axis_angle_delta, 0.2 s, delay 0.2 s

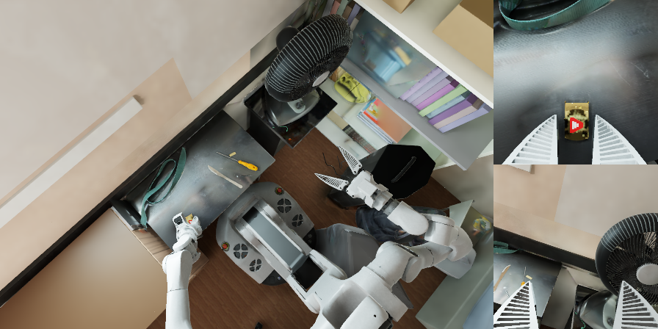R 357 -333 346, 94 0 -33, 10 -95 30, 119. L 605 233 22, 33 -8 -94, -25 -97 0, 48. Camera 415 35 1300, 15 -15 -98, -70 -71 0

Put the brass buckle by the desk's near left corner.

right gripper: 11.9
left position: 0.2 -0.1 -0.4; rotation: -0.32 -0.83 -0.46 0.3; gripper: 5.0
